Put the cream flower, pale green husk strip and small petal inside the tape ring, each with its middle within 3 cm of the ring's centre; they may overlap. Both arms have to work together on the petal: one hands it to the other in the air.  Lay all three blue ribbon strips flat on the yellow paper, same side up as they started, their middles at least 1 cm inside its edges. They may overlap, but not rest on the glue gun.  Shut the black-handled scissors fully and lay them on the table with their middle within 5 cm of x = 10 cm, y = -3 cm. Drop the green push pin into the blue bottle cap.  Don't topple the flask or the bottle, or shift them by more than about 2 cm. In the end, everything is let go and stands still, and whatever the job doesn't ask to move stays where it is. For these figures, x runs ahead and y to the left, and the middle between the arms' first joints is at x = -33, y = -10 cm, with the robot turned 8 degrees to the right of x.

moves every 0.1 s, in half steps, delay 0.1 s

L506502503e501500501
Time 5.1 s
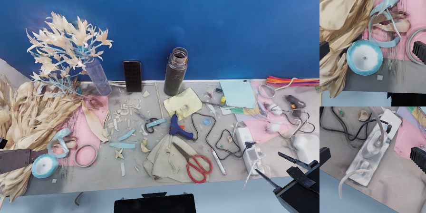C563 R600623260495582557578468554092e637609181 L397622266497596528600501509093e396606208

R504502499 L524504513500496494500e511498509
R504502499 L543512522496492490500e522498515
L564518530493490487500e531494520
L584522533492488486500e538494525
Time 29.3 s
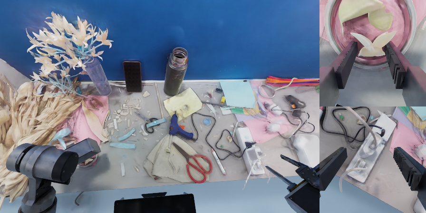C563 R600615259495583556578468554054e635609194 L432651263495600507585500552030e435610199

R500480503
R499478501 L500488500
R500472500 L500478500
R500470500 L501474501
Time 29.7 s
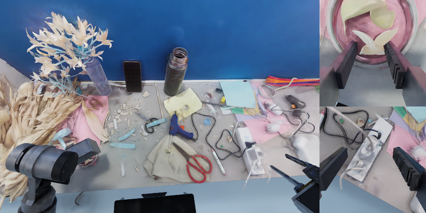C563 R600611259495583556578468554053e634606204 L432650263495600506585501552030e435610200

R499472501e507476548 L500476500
R499470501e513470551 L499474501
R501470501 L501474501
R501470501 L501474501
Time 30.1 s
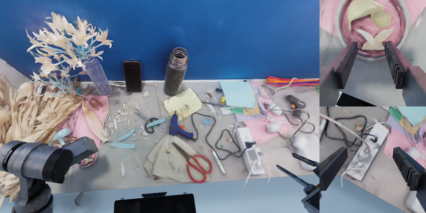C563 R600604259495583556578468554053e634601215 L432645263495600506585501552030e436608203

R499480501 L500482500
R499492501e518484507 L500492500
Re523490495
hold
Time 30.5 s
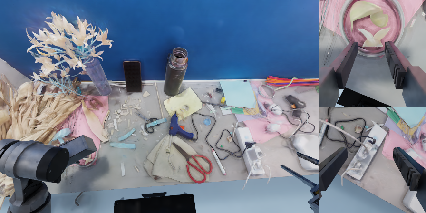C563 R600601259495583556578468554053e634598222 L432642263495600506585501552030e437607204

hold
hold
hold
hold
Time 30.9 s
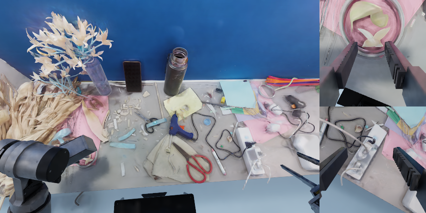C563 R600601259495583556578468554053e635597222 L432642263495600506585501552030e437607204

Re502502496
R498500504500496500500e500502497
R494500511497492500500e497502500
R493502515494490500500e493500507
R491502520493488498500e489500508
R488502525493484498500e486500511
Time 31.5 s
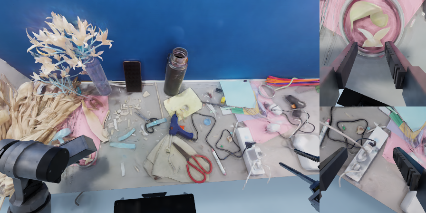C563 R599601262492584553574469560053e634598222 L432642263495600506585501552030e437607204

R488504531492482497500e484500512
R488508534489480497500e483500514
R485512536489476497500e480500514
R485516536489474497500e479502512
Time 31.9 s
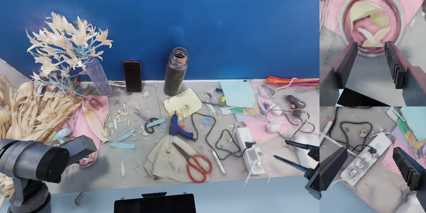C563 R597603268486588545563472573053e630598225 L432642263495600506585501552030e437607204

R485520539489474497500e478500515
R485524539487472495500e477498516
R486530538487470495500e477498516
R485536536486468494500e474498516
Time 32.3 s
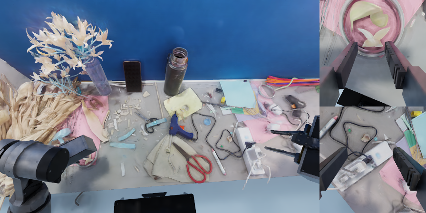C563 R594607277481592534545478587053e626598228 L432642263495600506585501552030e437607204

R485540534486468494500e474498516
R487542532486466494500e474496516
R488548528486466494500e474496516
R487550524486466494500e474496514
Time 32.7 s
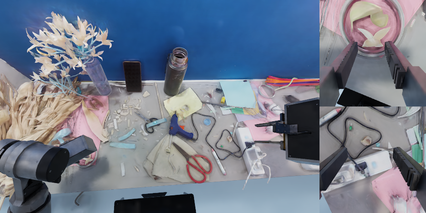C563 R591616284479596519520486597053e621597231 L432642263495600506585501552030e437607204

R488554517486464494500e476496515
R490554513487464493500e477496514
R491554508487466493500e477496514
R493550504486468494500e477494514
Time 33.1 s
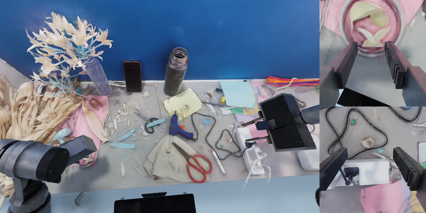C563 R589628287481598503493495600053e616596234 L432642263495600506585501552030e437607204

R494548500486468494500e479494512
R494544497487470495500e480494511
R496540496489472497500e483496508
R497536494490476496500e484496507
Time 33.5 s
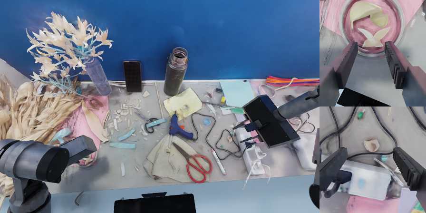C563 R587638287485598490469505595053e611595236 L432642263495600506585501552030e437607204

R500530494492480497500e487498507
R500522494493484498500e490498504
R500516494496488498500e493498504
R500510497497492500500e496498501
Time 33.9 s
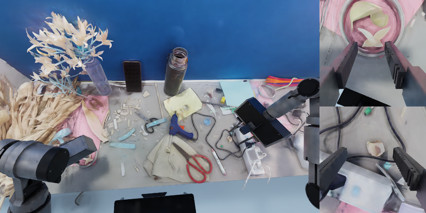C563 R587644286489598482456511589053e609595237 L432642263495600506585501552030e437607204

Re499498501
hold
hold
hold
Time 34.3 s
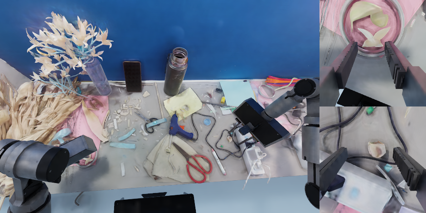C563 R587645285489598481454512588053e608595238 L432642263495600506585501552030e437607204

hold
R499506501500500500484
R498512504500500500484
R498512504500500500492
R497510503
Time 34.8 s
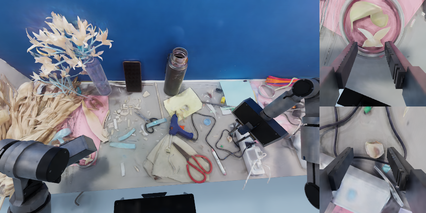C563 R587646286489598481454512588039e608595237 L432642263495600507585501552030e437607204

R499510501
R500510500
R500510500
R499508501
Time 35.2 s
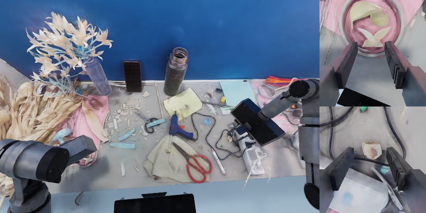C563 R587648287489598482454512588038e608595237 L432642263495600507585501552030e437607204

R499508501
R500508500
R500504500
R500504500
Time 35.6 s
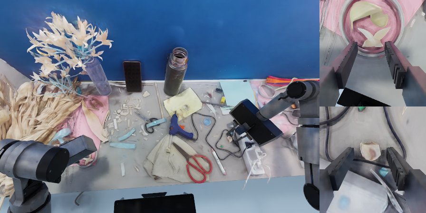C563 R587649287489598482454512588038e608595237 L432642263495600507585501552030e437607204

R500506500
R500506500
R500504500
R500504500
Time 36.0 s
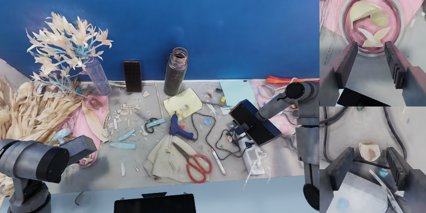C563 R587650287489598482454512588038e608595237 L432642263495600507585501552030e437607204

R500506500
R500506500
R501504499
R500504500
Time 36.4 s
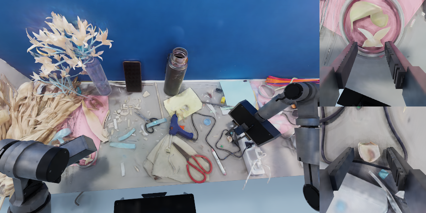C563 R587651287489598482454512588038e608596237 L432642263495600507585501552030e437607204

R500504500
R500504500
hold
hold
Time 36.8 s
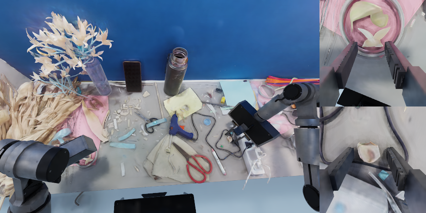C563 R587652287489598482454512588038e608596236 L432642263495600507585501552030e437607204

hold
hold
R500502500500500500462
R500502500500500500462
R500500500500500500473
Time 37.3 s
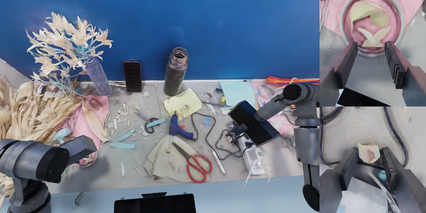C563 R587652287489598482454511588024e608596236 L432642263495600507585501552030e437607204

R500500500500500500480
R500500500500500500480
R500500500500500500480
R500488500
R500476500
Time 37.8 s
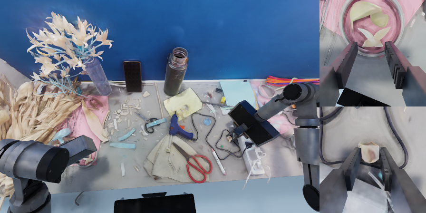C563 R587652287489598482454511588019e608596237 L432642263495600507585501552030e437607204

R500472500500500500483
R500472500500500500490
R500472500
R500478500
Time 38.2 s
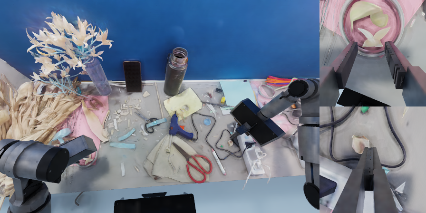C563 R587647286490598481454512588000e608595238 L432642263495600507585501552030e437607204

R500478500
R500500500
R500500500
R500496497
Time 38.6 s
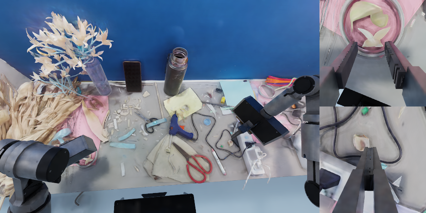C563 R587644287490598481454512588000e608594239 L432642263495600507585501552030e437607204

hold
hold
hold
R500502497500492503537
R500504494501484504537
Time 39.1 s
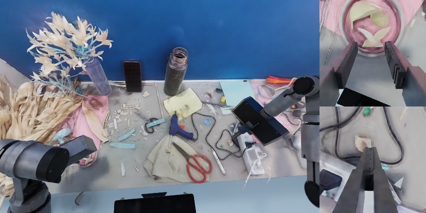C563 R587644286489598481453512587004e608594238 L432642263495600507585501552030e437607204

R500508492500478506529
R499510490500472506516
R500510489501470507500
R500510489500470508500
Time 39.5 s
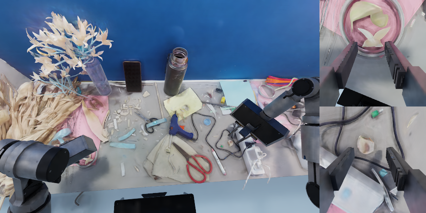C563 R586645285489597480437509578037e609594238 L432642263495600507585501552030e437607204

R502510490500472508500
R500510492501476507500
R499508493501484504500
R500508497499492501500
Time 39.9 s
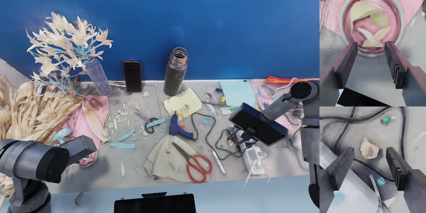C563 R586647283488597478423505564037e611595237 L432642263495600507585501552030e437607204

R500508500
R499510499501496501500
R499508499
R500508497
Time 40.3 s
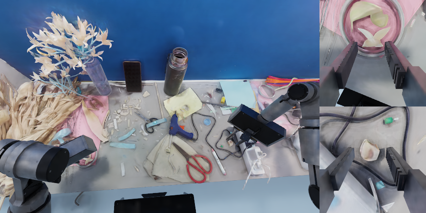C563 R586649282488597477421504561037e611596236 L432642263495600507585501552030e437607204

R501508499500498500500
R500506500
R500506500500498500500
R500506500
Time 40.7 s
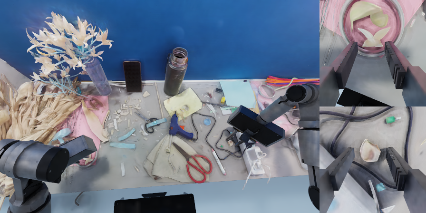C563 R586650282488597478420504560037e611596236 L432642263495600507585501552030e437607204

R500504500499498501500
R500504500
R500504500500498500500
R499506499
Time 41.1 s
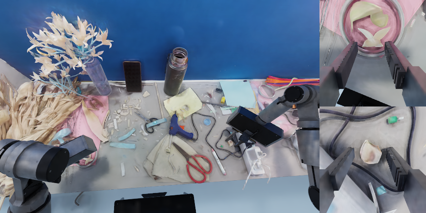C563 R587652282488596477420504559037e611596236 L432642263495600507585501552030e437607204

R499506499501498501500
R500504500
R500504500
R500504500500498500500
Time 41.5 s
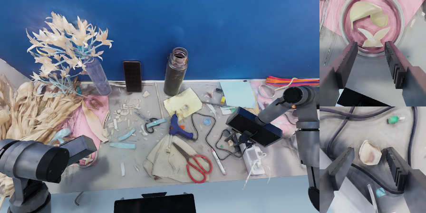C563 R586653282488597477419503558037e611597235 L432642263495600507585501552030e437607204

R500504500
R501504499
hold
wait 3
R500500500500498500463
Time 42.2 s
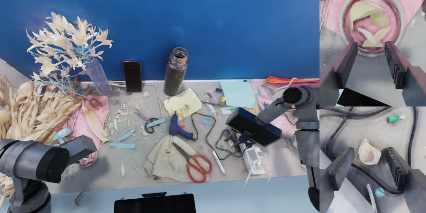C563 R586653282487597477418503558037e611597235 L432642263495600507585501552030e437607204

R500500500500498500463
R500500500500500500473
R500500500500500500477
R500500500500500500477
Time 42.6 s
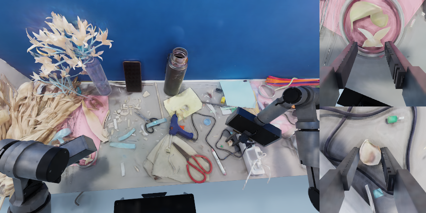C563 R586653282487597477418502557024e611597235 L432642263495600507585501552030e437607204

R500500500500500500477
R500488500
R500476500
R500472500
R499470501
R499470501
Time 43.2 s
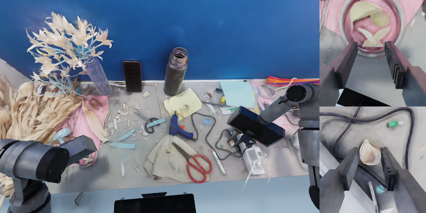C563 R586649281488596476418503557024e612596236 L432642263495600507585501552030e437607204

R500480500
R500480500
R500474500
R500470503
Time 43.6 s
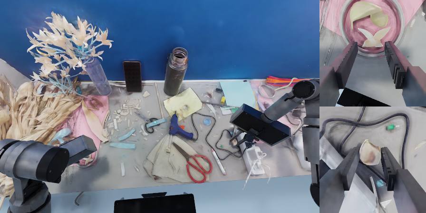C563 R587644281488596476418504557024e612594237 L432642263495600507585501552030e437607204

R499470501
R499472501
R499480501
R500492500
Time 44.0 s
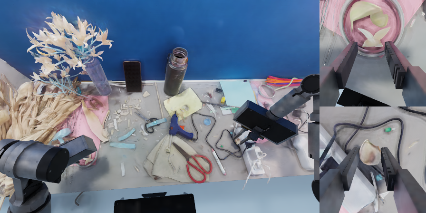C563 R587639281488596477418504557024e612593239 L432642263495600507585501552030e437607204

hold
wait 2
R486502503501502501490e492502500
R449510510506506506490e470510495
R399518519511512512490e441522487
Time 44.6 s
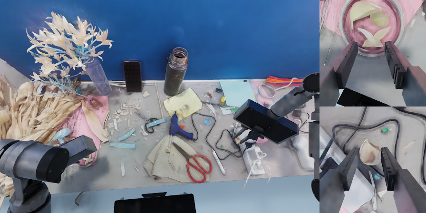C563 R584638282486597478419502558024e609593239 L432642263495600507585501552030e437607204

R351522521515518519490e413530475
R311518517516526526490e391534461
R286506508512534533490e375530448
R278488499506540538490e368522435
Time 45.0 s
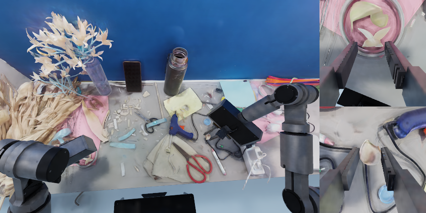C563 R550641286469595492431483571024e591598232 L432642263495600507585501552030e437607204

R277472492500548544490e363512421
R292458483492552547490e366498409
R317448479485554545490e375486407
R346446478479552542490e389474410
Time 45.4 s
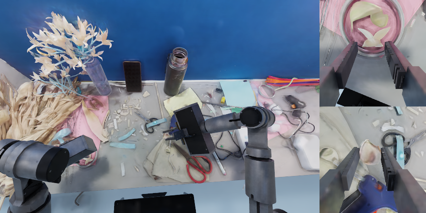C563 R506635285441580507470469590024e563600216 L432642263495600507585501552030e437607204

R379450480478548538490e407466417
R410460484477542531490e427464429
R439472486480530522490e447468448
R466482491490516513490e470480471
